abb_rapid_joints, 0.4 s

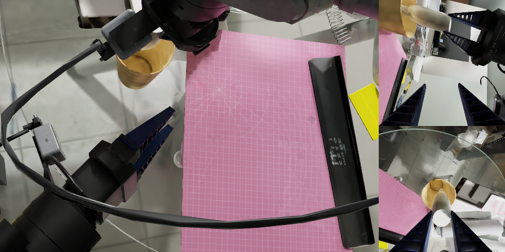R joints -112 -19 95 -60 70 -67 26, 439 72 218, 5 14 -99, 80 60 12, 34. L joints -17 66 -74 -119 73 -43 27, 306 63 220, 73 -68 -1, 15 15 98, 59. Camera 148 200 915, 21 -23 -95, -5 -97 22
T_ROB_R: MoveAbsJ [-112.2,-19.5,95.1,-60.5,70.3,-67.0,26.2], vmax, fine, tool0;
T_ROB_R: g_MoveTo 33.8;
T_ROB_L: MoveAbsJ [-16.8,66.2,-74.0,-119.4,72.5,-42.9,26.8], vmax, fine, tool0;
T_ROB_L: g_MoveTo 59.2;

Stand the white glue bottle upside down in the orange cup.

T_ROB_R: MoveAbsJ [-104.6,-13.8,99.3,-54.6,73.4,-60.3,24.8], vmax, fine, tool0;
T_ROB_R: g_MoveTo 0.4;
T_ROB_L: g_MoveTo 59.8;
